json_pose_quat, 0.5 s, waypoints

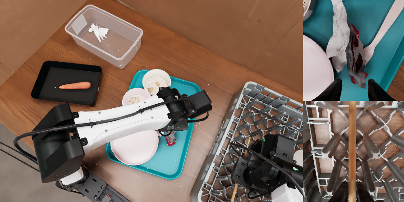R 290 -199 118, 4 0 -100, 7 -100 0, 7. L 318 79 120, 16 7 -98, 59 -81 4, 25. Camera 133 27 773, 31 21 -93, 55 -84 -1
{"right": {"position": [0.290, -0.199, 0.118], "rotation": [0.001, -0.999, -0.036, -0.019], "gripper": 0.007}, "left": {"position": [0.318, 0.079, 0.120], "rotation": [0.008, -0.947, -0.309, -0.087], "gripper": 0.025}}

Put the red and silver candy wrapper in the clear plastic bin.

{"right": {"position": [0.292, -0.199, 0.120], "rotation": [0.003, -0.999, -0.036, -0.023], "gripper": 0.003}, "left": {"position": [0.305, 0.079, 0.092], "rotation": [0.032, -0.946, -0.313, -0.079], "gripper": 0.026}}
